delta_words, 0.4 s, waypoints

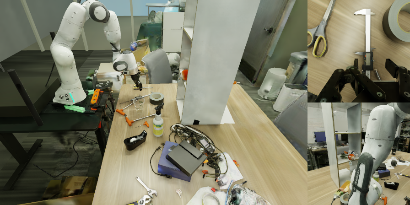R -126 770 1253, 20 97 11, 48 0 -88, 58. Camera 872, 0 59 80, 100 0 0

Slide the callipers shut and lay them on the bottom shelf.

R left 8 down 84 near 13 ccw 1 tipright 1 open 1
